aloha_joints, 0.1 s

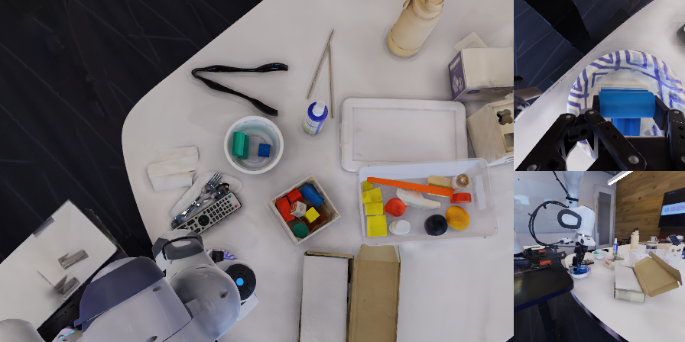R joints -17 39 9 -151 15 176 18, 304 -22 55, -20 16 -97, 69 72 -2, 60. Camera 404 -88 1428, 12 14 -98, 76 -64 0
[-0.301, 0.679, 0.154, -2.639, 0.263, 3.079, 0.323, 0.68]

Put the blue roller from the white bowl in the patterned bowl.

[-0.325, 0.698, 0.173, -2.626, 0.265, 3.109, 0.316, 0.22]
